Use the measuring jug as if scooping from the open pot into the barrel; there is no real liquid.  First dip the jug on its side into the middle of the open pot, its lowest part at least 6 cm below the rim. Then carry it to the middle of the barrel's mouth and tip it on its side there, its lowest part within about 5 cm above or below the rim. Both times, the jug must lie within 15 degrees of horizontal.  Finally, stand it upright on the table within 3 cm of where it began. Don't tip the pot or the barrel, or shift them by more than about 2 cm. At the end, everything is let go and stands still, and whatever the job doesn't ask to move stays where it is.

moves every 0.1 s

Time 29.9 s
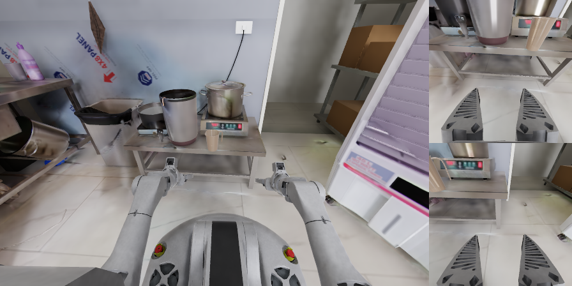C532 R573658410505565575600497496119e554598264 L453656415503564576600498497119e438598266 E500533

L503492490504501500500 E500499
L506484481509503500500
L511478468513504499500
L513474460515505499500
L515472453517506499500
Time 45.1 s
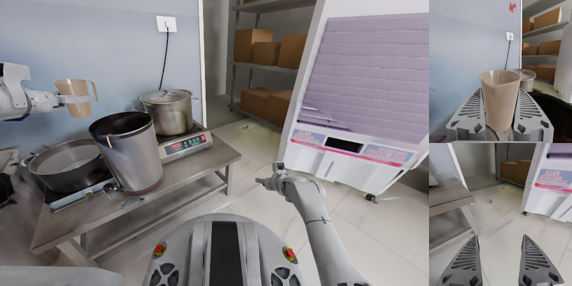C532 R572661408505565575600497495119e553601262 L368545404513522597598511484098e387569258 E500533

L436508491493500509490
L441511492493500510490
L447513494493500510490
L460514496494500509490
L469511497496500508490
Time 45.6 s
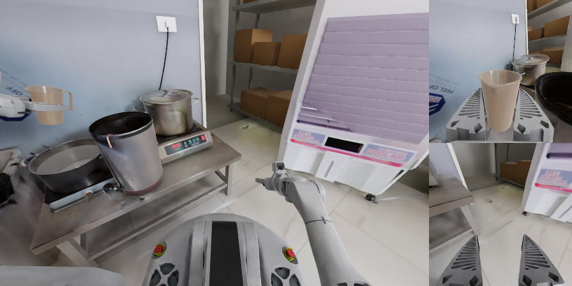C532 R572661408505565575600497495119e553601262 L343552401509535593595524482098e379553256 E500533

L484505499498501505490
L494499499e498492498
L499497500
hold
hold
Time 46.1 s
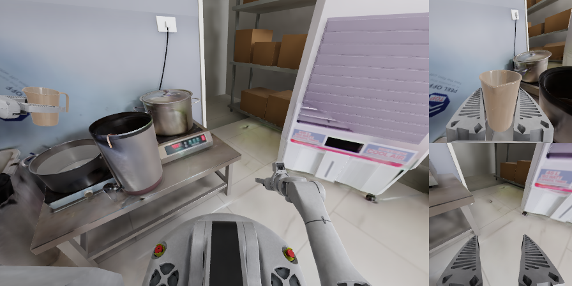C532 R572661408505565575600497495119e553601262 L340553401508536593594527481098e378549256 E500533

hold
hold
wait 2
L500507500497502504490
L499515500495504508490
L496522498492506513490
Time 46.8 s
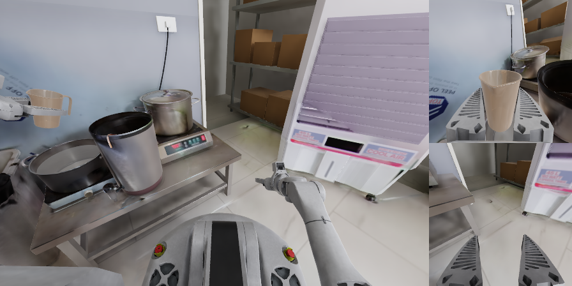C532 R572661408505565575600497495119e553601262 L340557401510541591591533475098e378546257 E500533

L495528498490508516490
L493530498489509518490
L492529498488509519490e498471508
L492527498489509519490e499473509
L492526499489509519490
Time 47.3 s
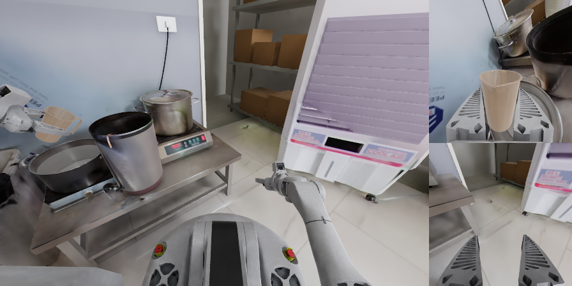C532 R572661408505565575600497495119e553601262 L339577400508562578571552452098e377535261 E500533

L492528500489509520490
L492525501490509520490
L493528501490509519490
L494529501490509519490
L494530502491509518490e502508514
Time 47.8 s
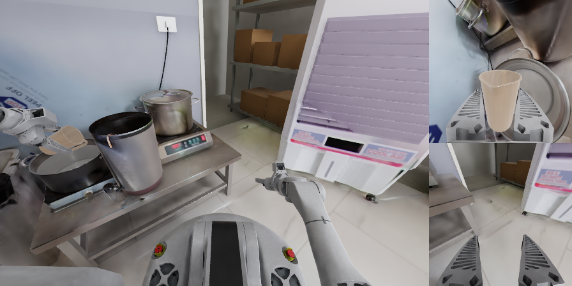C532 R572661407505565575600497495119e553601262 L335596399494577563540560431098e378531268 E500533

L496533503490510517490e503511515
L502536504491509514490
L501528505494507512490
L500526503495505509490
L500522503496504507490
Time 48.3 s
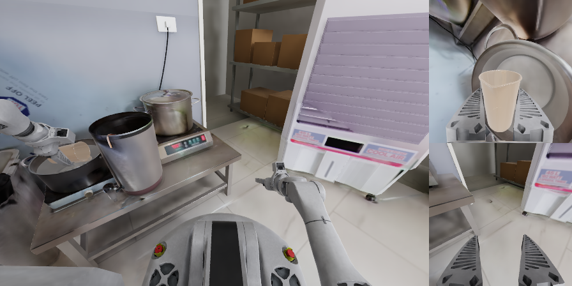C532 R572661407505565575600497495119e553601262 L334613399484583554517556419098e380536274 E500533

L499516503498503505490
L500513502498502504490
L499508500499501503490
L500501502
hold
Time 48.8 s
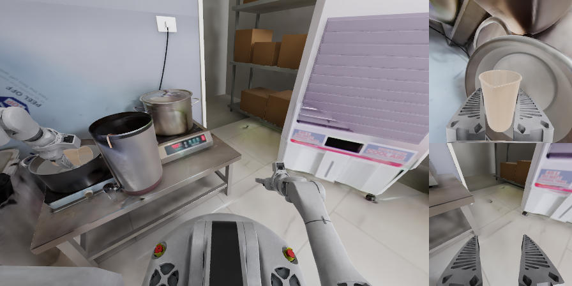C532 R572661407505565575600497495119e553601262 L334618400481583553512555417098e380537275 E500533

L498499500
L498499500
L498499500
L498499500
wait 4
L500490500503497495490
L501480499505495491490
